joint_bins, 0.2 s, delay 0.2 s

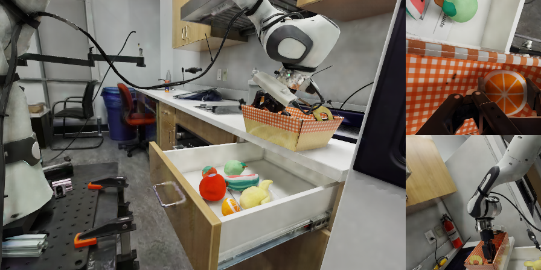R joints 0 39 -1 -86 34 114 -37, 683 105 245, -9 51 -86, -31 80 51, 49. Camera 220 -471 388, 37 89 -27, 93 -37 5

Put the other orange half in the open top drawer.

124 116 126 129 126 115 130 25
